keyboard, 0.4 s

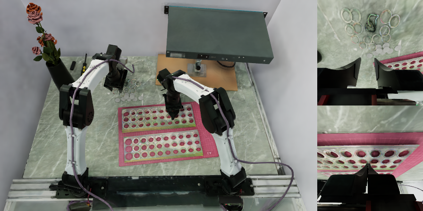R 83 927 502, 1 100 -1, 99 -1 11, 0. L -199 885 633, 6 95 30, 98 1 -22, 44. Camera 949, 1 85 52, 100 -1 0

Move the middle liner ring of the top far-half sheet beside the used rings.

L> d16 f1 s42 k6 e3 j1
